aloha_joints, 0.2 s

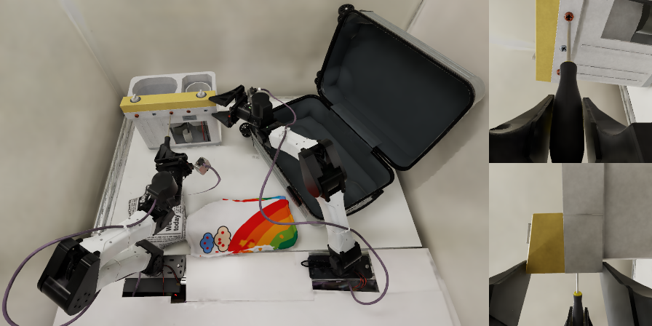R joints 30 129 98 29 -24 90, 500 109 251, 57 82 -3, -3 -2 -100, 70. L joints -30 58 18 39 -33 78, 324 260 232, 100 5 0, 1 -20 -98, 27. Camera -174 -17 949, 53 2 -85, 1 -100 -2
[-0.525, 1.019, 0.321, 0.685, -0.577, 1.363, 0.31, 0.529, 2.253, 1.715, 0.498, -0.426, 1.573, 0.81]

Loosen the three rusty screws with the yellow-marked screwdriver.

[-0.519, 1.042, 0.334, 0.706, -0.563, 1.365, 0.00, 0.529, 2.253, 1.715, 0.498, -0.426, 1.573, 0.34]
